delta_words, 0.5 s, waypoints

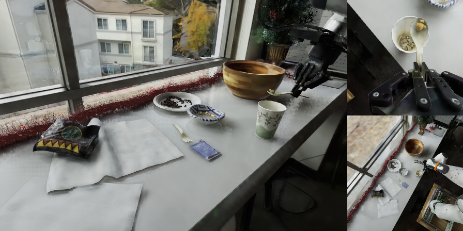R 408 225 641, -35 94 2, -6 -4 100, 10. Camera 384, 2 45 89, 100 -3 0

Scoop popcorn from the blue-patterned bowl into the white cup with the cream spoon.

R right 13 down 3 near 7 tipnear 1 ccw 2 tipright 1 close 10
